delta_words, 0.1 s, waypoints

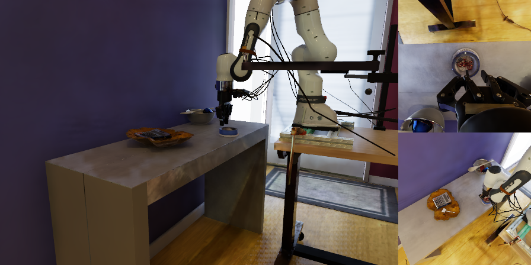R 130 270 1451, 1 100 2, -56 2 -83, 41. Camera 336, 0 22 98, 100 -1 0

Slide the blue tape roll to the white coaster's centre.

R right 19 up 42 tipnear 1 cw 1 open 18
